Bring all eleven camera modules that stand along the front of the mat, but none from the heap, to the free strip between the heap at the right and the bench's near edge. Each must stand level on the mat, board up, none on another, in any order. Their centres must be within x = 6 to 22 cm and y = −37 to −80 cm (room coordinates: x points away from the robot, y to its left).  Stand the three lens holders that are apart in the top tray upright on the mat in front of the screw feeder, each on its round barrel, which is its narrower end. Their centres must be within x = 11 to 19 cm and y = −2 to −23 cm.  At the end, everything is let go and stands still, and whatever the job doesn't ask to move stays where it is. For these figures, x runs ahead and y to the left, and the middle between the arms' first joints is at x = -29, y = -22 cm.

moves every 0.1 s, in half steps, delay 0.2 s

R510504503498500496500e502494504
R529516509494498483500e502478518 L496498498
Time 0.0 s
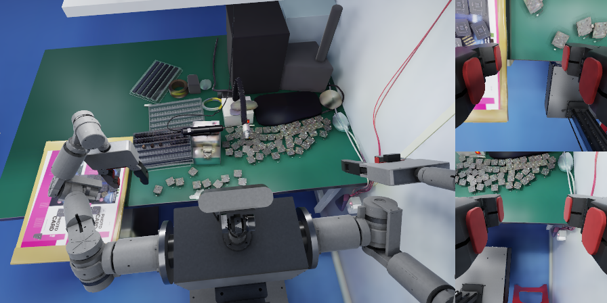C560 R619726367493583555599501511106e609645243 L387778374500600499600500509106e353714340

R558526523490496469500e506460537 L496498498
R580528542489490456500e509444557
R581522564490482446500e511436574
R566512592493472443500e513432592
R530506618496460445500e516434607
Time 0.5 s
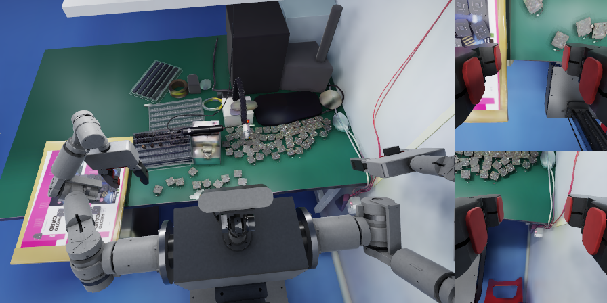C560 R635731377516585550594471519106e611636254 L387778374500600499600500509106e353714340

R479506643500448450500e517442617
R422516650503440460500e516452623
R369528642505438472500e516464621
R333536619506438485500e517476615
R323542588505442495500e516488605
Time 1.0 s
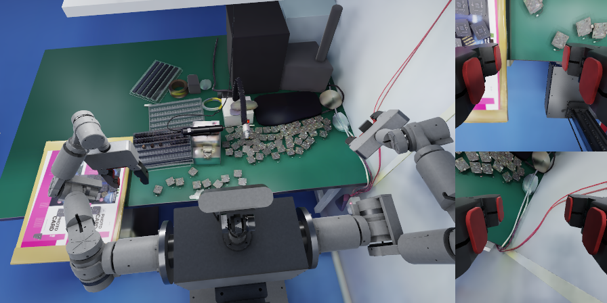C560 R624732415522574564557437553106e615623282 L387778374500600499600500509106e353714340

R332540555504452500500e514496586
R364532528502462502500e510500566
R418522511500478502500e506502539
R470510500500492502500e502500514
R496506496
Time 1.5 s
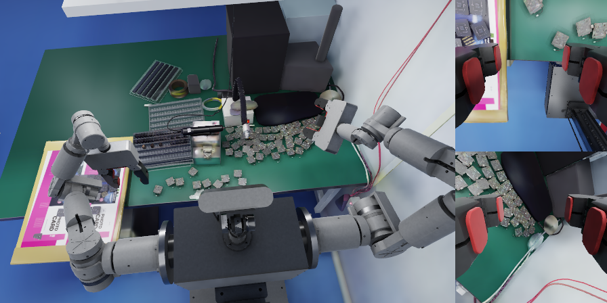C560 R584740430495571571533434568106e618620302 L387778374500600499600500509106e353714340

R502506496
R502506496
R502504496
R502502496
R500502498
hold
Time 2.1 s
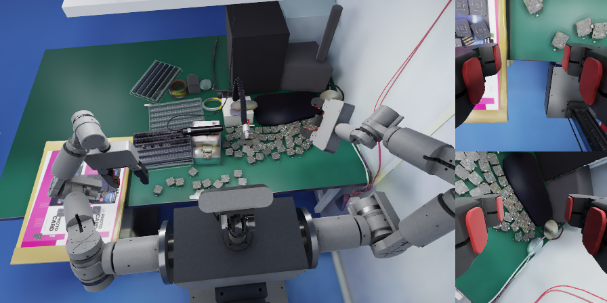C560 R584739430494570571532434568106e618620304 L387778374500600499600500509106e353714340

hold
R498502502e501500506
R489510511500498502500e500502520
R475520523499494506500e498502536
R460530532499492508500e496506554
R449540536499490510500e494510570
R439552537498488514500e494516582
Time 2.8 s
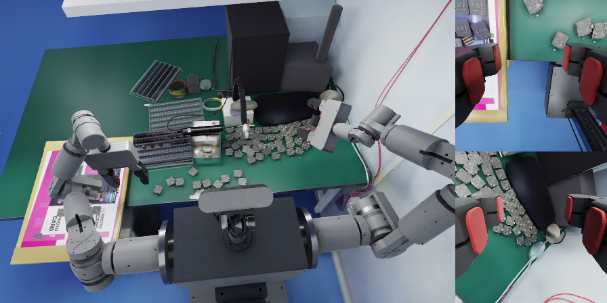C560 R580744434490571570533436570106e618621312 L387778374500600499600500509106e353714340

R429564536498486518500e493524594
R418576527496484520500e490534602
R410586516493482521500e492546606
R407592503493482523500e493558610
R405598485491482525500e491570608
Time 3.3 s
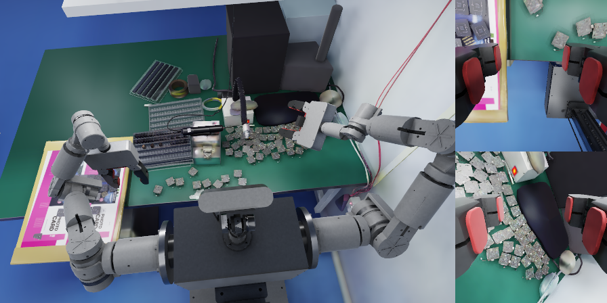C560 R559761442468569565532443576106e616630335 L387778374500600499600500509106e353714340

R407598467489482529500e492580602
R408602445484482530500e493590598
R408594429484482532500e494600588
R414584413482484532500e495604576
R421576398480484532500e496606566
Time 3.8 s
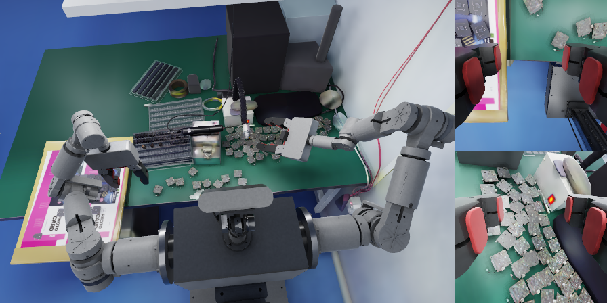C560 R535786432441563551532460586106e614650360 L387778374500600499600500509106e353714340

R432560393480486532500e498606554
R442548391480488532500e499602542
R452534394480490530500e500598532
R461522401481492526500e499584522
R470514412483494522500e500572514
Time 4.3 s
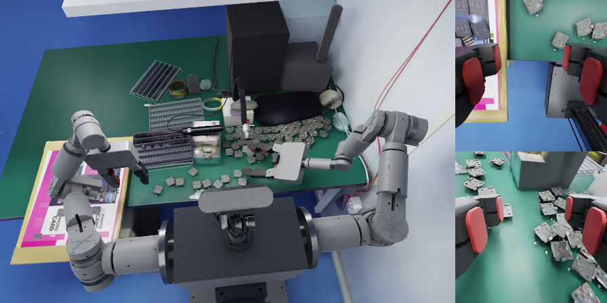C560 R518801405419550532529486595106e614676374 L387778374500600499600500509106e353714340

R478508429486496518500e501560508
R486504448488496513500e499542506
R492502467493498507500e500524502
R497500488e500510500
hold
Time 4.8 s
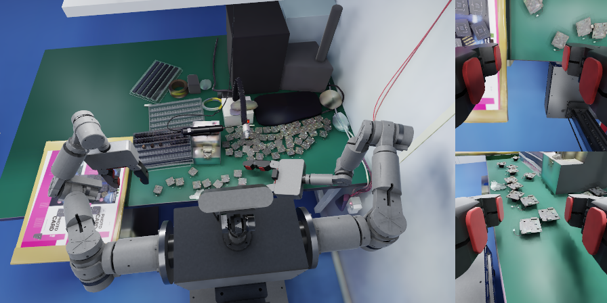C560 R513803388412541523526501597106e614691377 L387778374500600499600500509106e353714340

hold
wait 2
R500512500500500500470
R500524500500500500470
R500518500500500500512
R500518500500500500506
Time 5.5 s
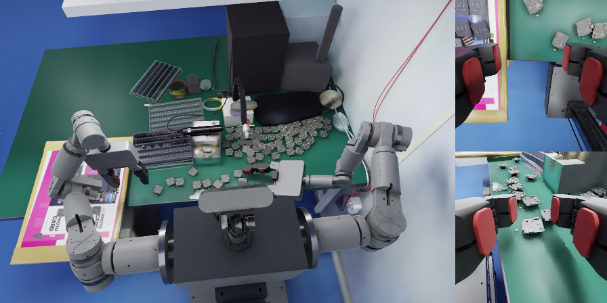C560 R513806388412541523526501597081e614694378 L387778374500600499600500509106e353714340

R500524500
R500526498500500500510
R500524498500500500507
R500514500
R500506500500500500508
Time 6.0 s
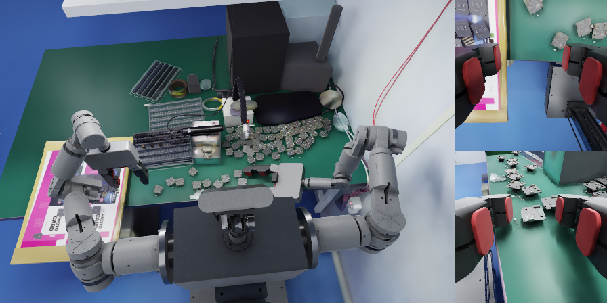C560 R513811388412541524526501597067e613699378 L387778374500600499600500509106e353714340

R500502500500500500460
R500500500500500500460
R500500500500500500467
R500502500500500500481
R500502500500500500490
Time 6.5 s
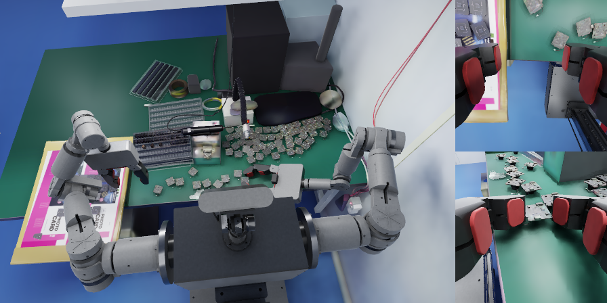C560 R513812389412540524526501596021e613701378 L387778374500600499600500509106e353714340

R500502500500500500492
R500502500500500500493
R500500502500500500494
R498472500500500500494
R500446500
R500438502
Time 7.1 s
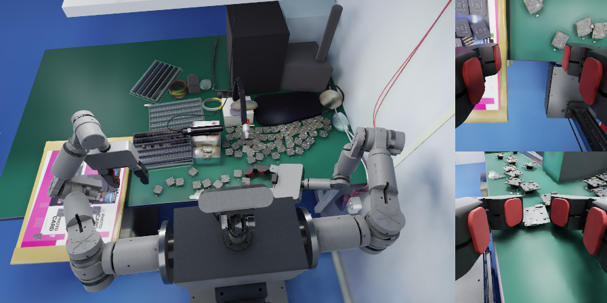C560 R513811389412541524526501596017e613698378 L387778374500600499600500509106e353714340

R500438502
R500464500
R500490504
hold
hold
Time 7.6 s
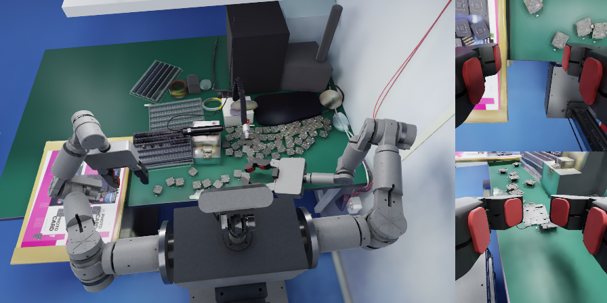C560 R513798389412540524526500597017e615687377 L387778374500600499600500509106e353714340

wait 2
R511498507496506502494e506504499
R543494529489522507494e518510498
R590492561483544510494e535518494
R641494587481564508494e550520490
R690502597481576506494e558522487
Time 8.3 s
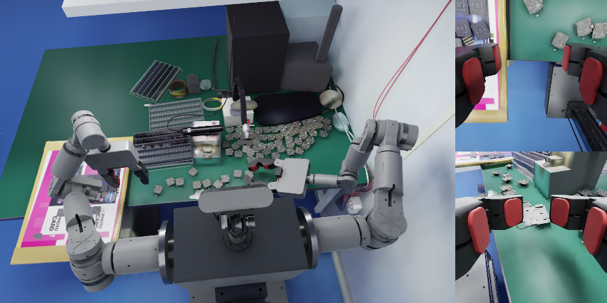C560 R522798395415539535541509591017e619689376 L387778374500600499600500509106e353714340

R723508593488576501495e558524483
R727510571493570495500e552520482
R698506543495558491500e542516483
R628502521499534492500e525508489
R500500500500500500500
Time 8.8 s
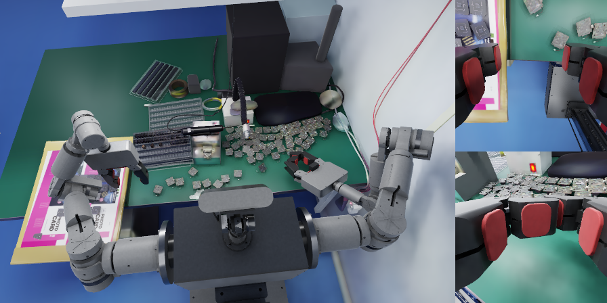C560 R577799415452545576587516546000e631694373 L387778374500600499600500509106e353714340

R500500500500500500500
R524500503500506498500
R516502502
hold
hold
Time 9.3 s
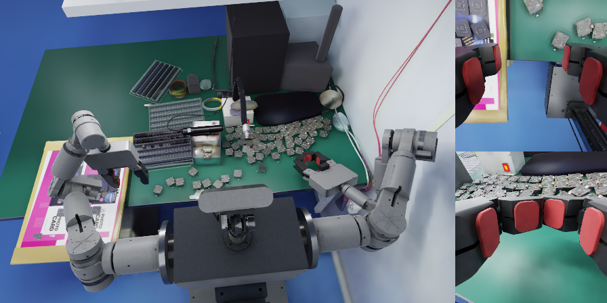C560 R582799416456545578590515542002e633695372 L387778374500600499600500509106e353714340

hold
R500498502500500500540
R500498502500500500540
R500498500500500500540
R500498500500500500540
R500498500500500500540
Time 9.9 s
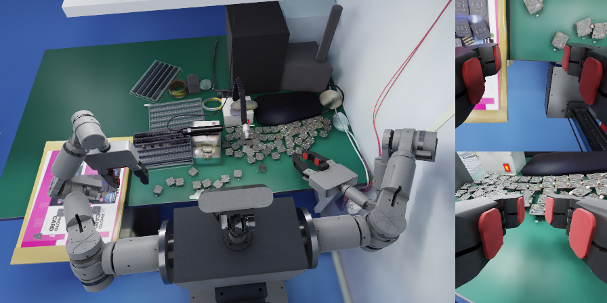C560 R582799416456545578590515542032e633695372 L387778374500600499600500509106e353714340

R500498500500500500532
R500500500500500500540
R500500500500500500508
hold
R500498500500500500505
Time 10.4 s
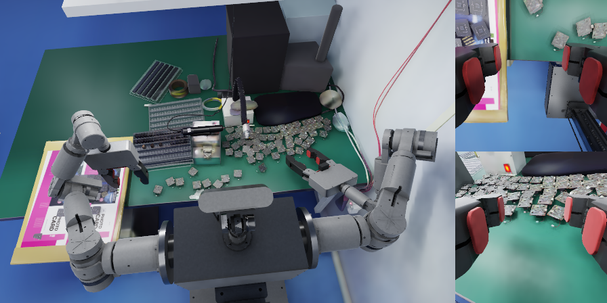C560 R582799416456545578590515542103e633695372 L387778374500600499600500509106e353714340

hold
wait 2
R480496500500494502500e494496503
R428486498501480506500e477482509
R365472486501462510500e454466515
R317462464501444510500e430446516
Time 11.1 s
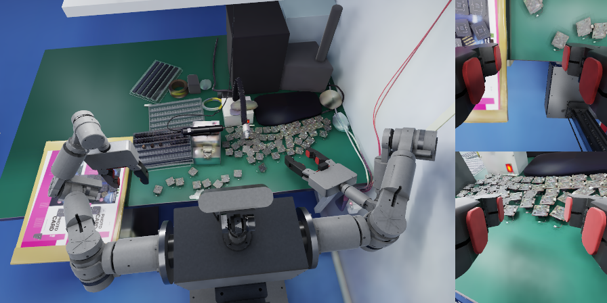C560 R576798415451544575587517547106e629691373 L387778374500600499600500509106e353714340

R298460436504430504500e412432512
R311472411505420493500e397418502
R347494397509414477500e385406488
R406522410517416462500e380404472
R460538443524422448500e379404454
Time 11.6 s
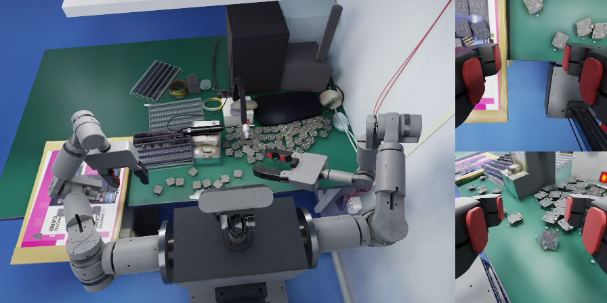C560 R526791395416548524533510594106e604672371 L387778374500600499600500509106e353714340

R509544491531432439500e382412440
R543530549539444438500e395426431
R550510586543456445500e407444431
R546488604542468453500e425458437
R533474597534478464500e446470447
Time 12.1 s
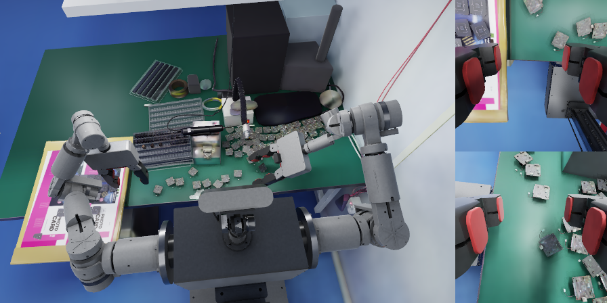C560 R529799401441581506481479596106e580654360 L387778374500600499600500509106e353714340

R519478561520488480500e469486468
R505490523507496493500e487496488
R504500502
hold
hold
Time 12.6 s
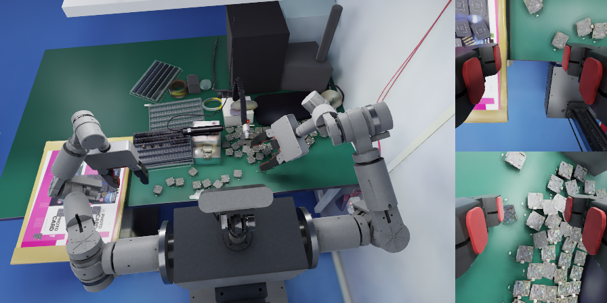C560 R534795414455588515467468589106e570649352 L387778374500600499600500509106e353714340

hold
R502512502
R502522502
R502520502
R502516500e525498513
R500516500e529496513
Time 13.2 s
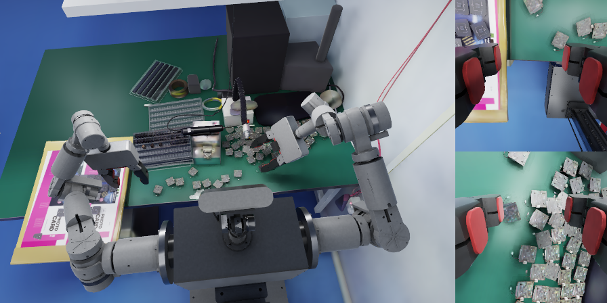C560 R535798414455588514466469589106e571650353 L387778374500600499600500509106e353714340

R500516502
R502518500
R500514500
R500508500
R495504509e513500508
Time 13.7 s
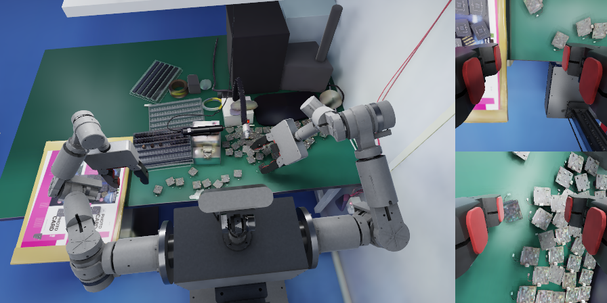C560 R535803414455588514466469589106e575651356 L387778374500600499600500509106e353714340

R490500519e513504510
R489500521
R489500521
R489500521
R489500521
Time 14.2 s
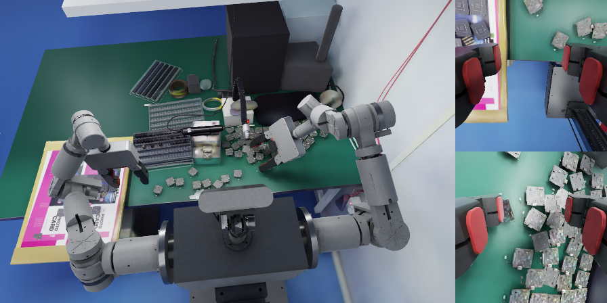C560 R532803419455588515467468589106e576653358 L387778374500600499600500509106e353714340

R489502521
R488502521e507508511
R495476509e510486497
R502452498
R510452483
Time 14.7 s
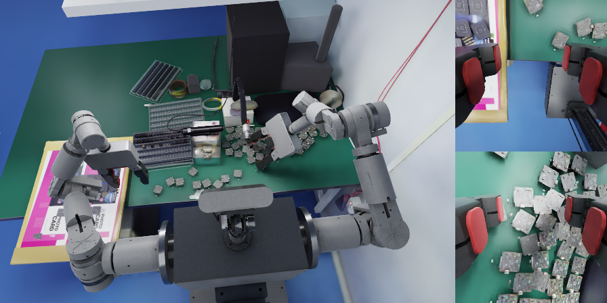C560 R529801423455588514467469589106e575654359 L387778374500600499600500509106e353714340

R515458474
R518460468
R518460468
R510474485e516474482
R502492496e512490497
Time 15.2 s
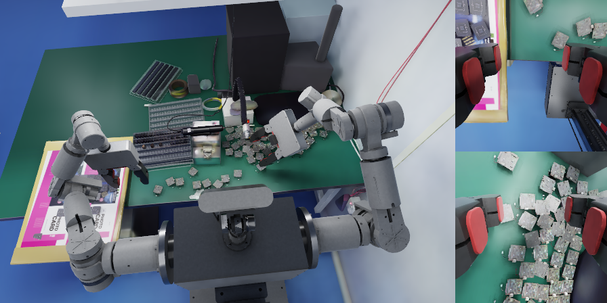C560 R533789417455588515467468589106e577646353 L387778374500600499600500509106e353714340

hold
hold
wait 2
R496520465489506511500e524510521
R480546399465520538500e575538563
R467544373451534557500e609566585
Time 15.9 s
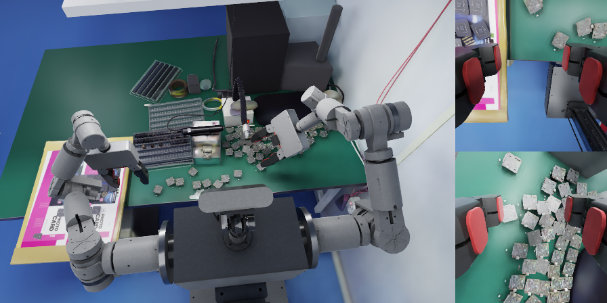C560 R532791410449585510472472592106e584647355 L387778374500600499600500509106e353714340

R473520418464532546500e593562563
R491504473486516520500e543530527
R496498500497504506500
hold
hold
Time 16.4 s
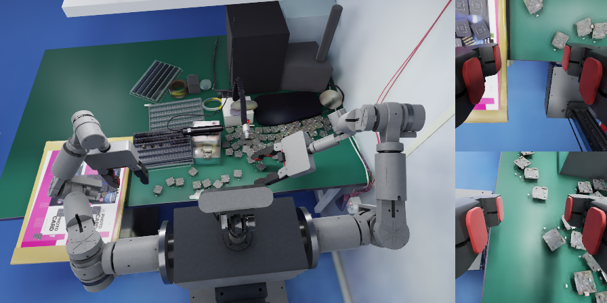C560 R529796395430571504493488599106e598655365 L387778374500600499600500509106e353714340

hold
R490500499500502502500e500504504
R463504492497506512500e502522514
R435508490491512521500e509546529
R422512493489520527500e512562536
R423514503491526527500e514572536
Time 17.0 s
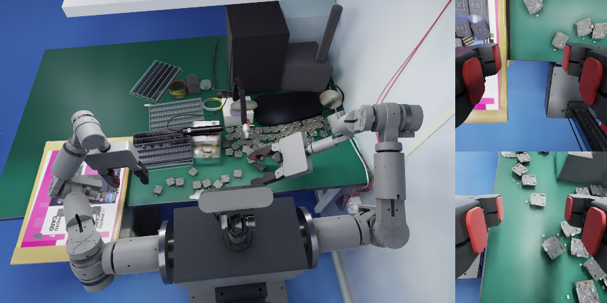C560 R521797395425566505498490599106e598660368 L387778374500600499600500509106e353714340

R438520515491528523500e516576532
R459526519492528519500e515574526
R478528520492524513500e512562520
R490518515495516507500e507536511
R497508506498506502500e504514504
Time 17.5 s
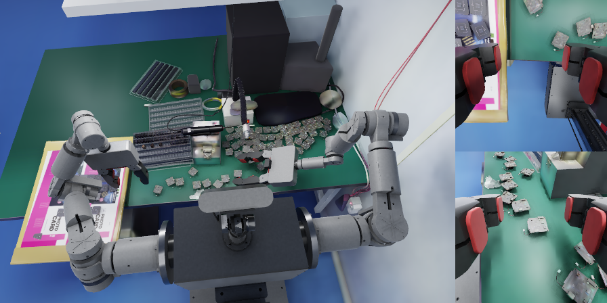C560 R507802397416551520523500597106e602676375 L387778374500600499600500509106e353714340

hold
hold
hold
hold
R500512498500496500470
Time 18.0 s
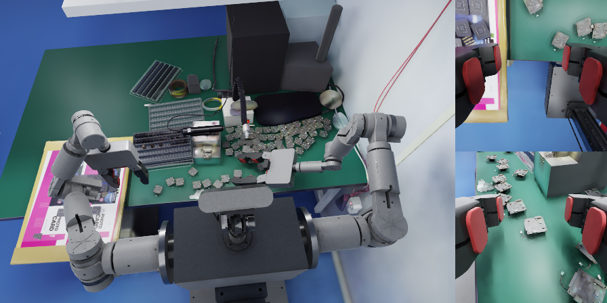C560 R506803399416550522526500597106e602680377 L387778374500600499600500509106e353714340

R500524496500494500470
R498518496500496500506
R500518496500498500510
R500522498
R498524500
R500526500500500500512
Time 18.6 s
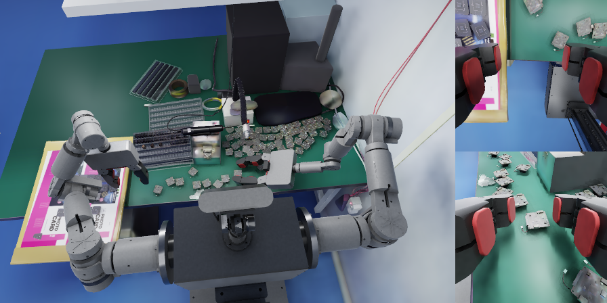C560 R507809398415550519523501597074e602685377 L387778374500600499600500509106e353714340

R500516500
R500504500
R500500500500500500460
R500502500500500500460
R500502500500500500492
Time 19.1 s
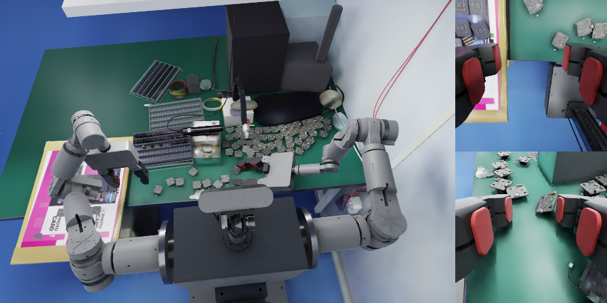C560 R507812398415550519523501597011e602688378 L387778374500600499600500509106e353714340

R500502502500500500463
hold
hold
hold
hold
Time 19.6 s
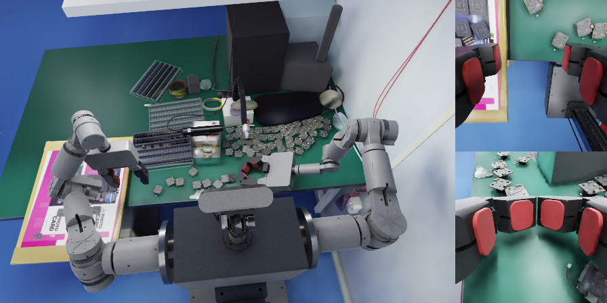C560 R507812398415550519523500597002e602686377 L387778374500600499600500509106e353714340

R500474500
R500446500
R500436502
R500436502
R500464500
R500490502
hold
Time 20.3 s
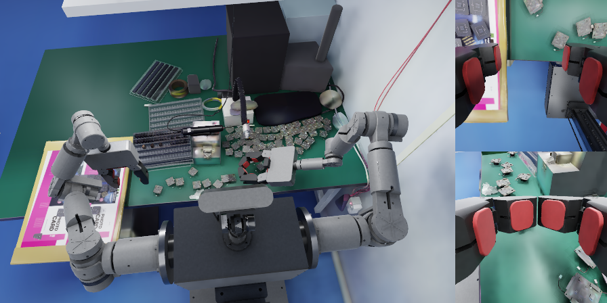C560 R506798399415549520523500597002e602676376 L387778374500600499600500509106e353714340

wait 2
R500500500500500500540
R500500500500500500540
R500500500500500500540
R500500500500500500540
R500500500500500500540
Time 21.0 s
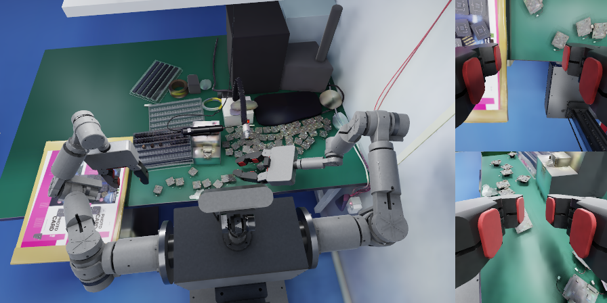C560 R506798399415549520523500597034e602675375 L387778374500600499600500509106e353714340

R500498500500500500532
R500498500500500500540
R500500500500500500508
hold
hold
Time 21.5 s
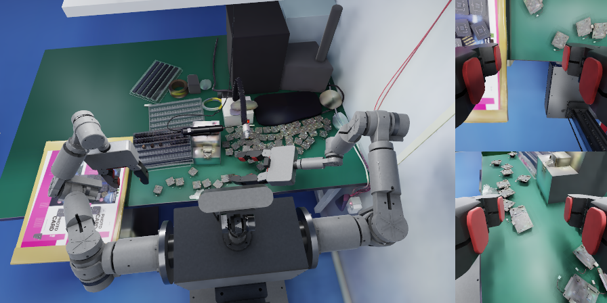C560 R506798398415549519522500597106e601677376 L387778374500600499600500509106e353714340

R494506501502496504500e493518505
R479520493503486512500e478562514
R463526472502476516500e468590514
R468520464500478514500e475572509
R486508478499490506500e490536503
R497502492
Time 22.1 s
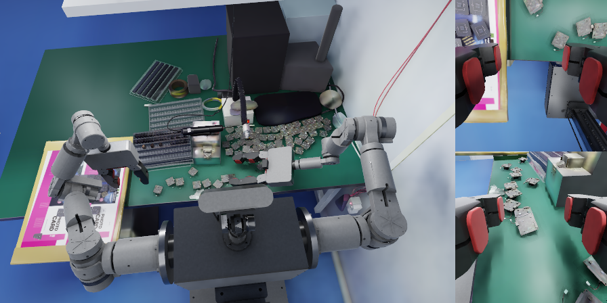C560 R501803394409541509510501600106e598687377 L387778374500600499600500509106e353714340

hold
hold
hold
R504512502500492500470
R507522505500486500470
R506518501500488500509
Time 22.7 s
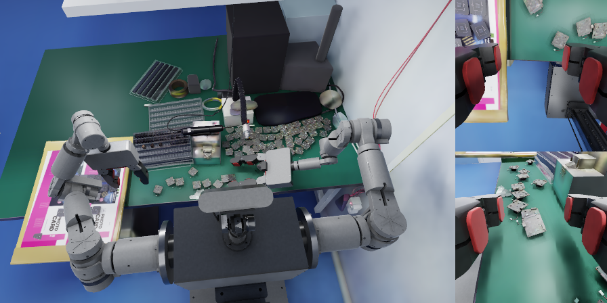C560 R500803394409540506507501600067e597691378 L387778374500600499600500509106e353714340

R502520498500496500508
R500524498
R500526500500500500507
R500526498500500500510
R500514498
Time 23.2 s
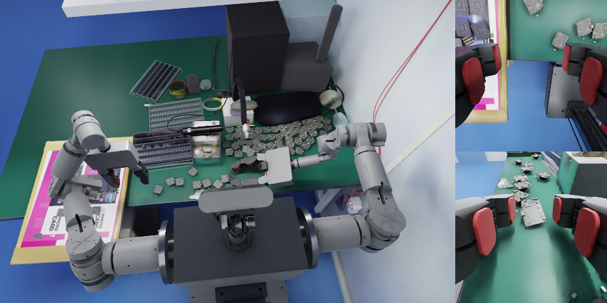C560 R502810394409541501502501600082e596698378 L387778374500600499600500509106e353714340

R500504500500500500505
R500502500500500500460
R500502500500500502460
R500502500500500502493
R500502498500500500461
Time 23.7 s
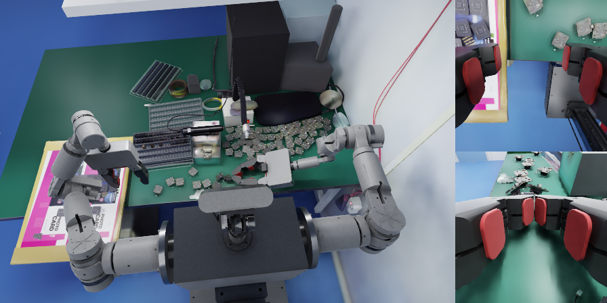C560 R502812394409540501502501600042e596701378 L387778374500600499600500509106e353714340

hold
hold
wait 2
R500474502
R500446500
R498436500
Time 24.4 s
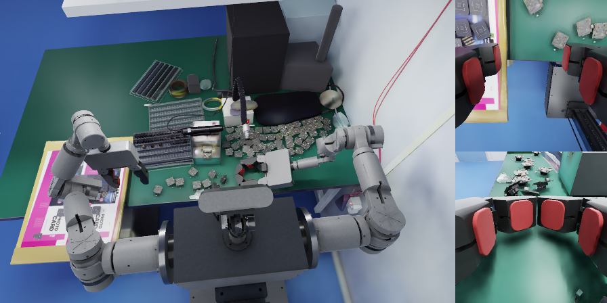C560 R502811394409541501502501600002e597699378 L387778374500600499600500509106e353714340

R500438502
R500466500
R500490500
hold
hold
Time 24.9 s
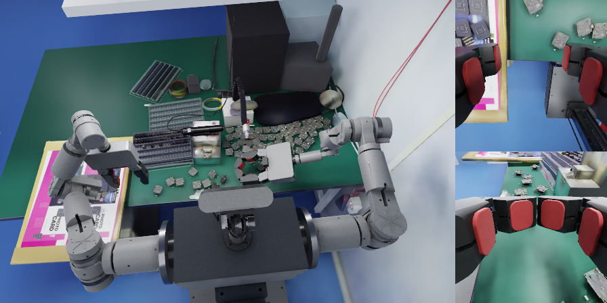C560 R501798394408540502502500600002e597688377 L387778374500600499600500509106e353714340

hold
R500500500500500500540
R500500500500500500540
R500500500500500500540
R500498500500500500540
R500498500500500500540
R500500500500500500532
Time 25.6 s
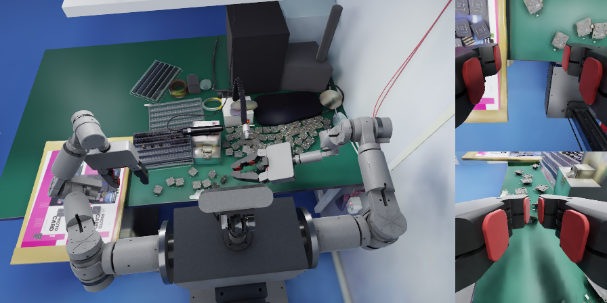C560 R501798394408540502502500600077e597688377 L387778374500600499600500509106e353714340

R500500500500500500539
R500498500500500500507
hold
hold
hold
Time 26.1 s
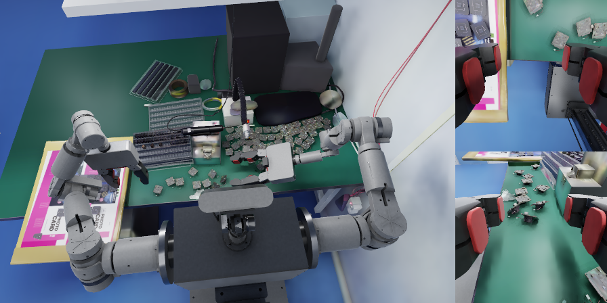C560 R501798394408540502502500600106e596686377 L387778374500600499600500509106e353714340

R505500495500496498500e496494500
R523502478503490490500e493474495
R552506456506484481500e487450488
R583504445509478473500e480428482
R616504441510474467500e477414471
R650498443513474459500e475402459
R679486451513478455500e474392445
